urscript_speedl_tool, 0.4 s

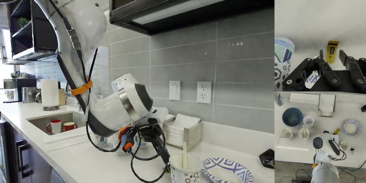R 108 307 521, 47 88 5, -13 2 99, 44. Camera 345, 0 10 100, 100 1 0

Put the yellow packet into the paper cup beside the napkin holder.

speedl(in_tool([0.005, -0.001, 0.022, 0.00, 0.02, -0.02]), a=5)
rq_move(127)
